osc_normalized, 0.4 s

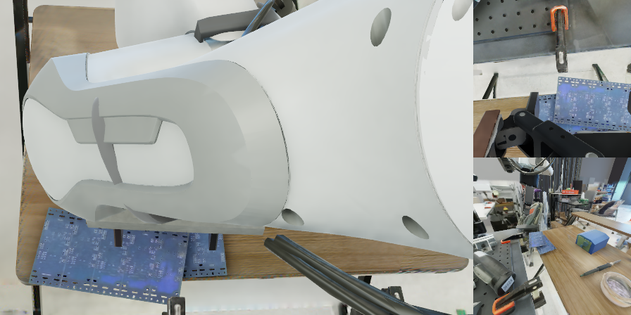R 386 166 210, -28 -4 -96, 5 100 -6, 90. Camera 151 217 859, 45 -17 -87, -6 -98 17

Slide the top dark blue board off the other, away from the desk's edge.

[-0.046, 0.298, -0.451, 0.008, 0.090, -0.075, -1.00]
